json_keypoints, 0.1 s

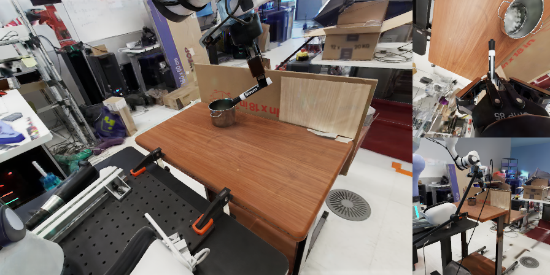R 625 -34 164, 14 -26 -96, 80 60 -4, 15. Camera 161 -337 359, 52 66 -55, 71 -68 -14
{"arm": {"points": [608.3, -3.7, 279.0, 611.1, -45.0, 165.0, 639.2, -23.8, 163.4]}}

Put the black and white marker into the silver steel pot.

{"arm": {"points": [599.8, 40.0, 289.6, 614.0, -7.6, 179.9, 631.0, 3.8, 179.1]}}
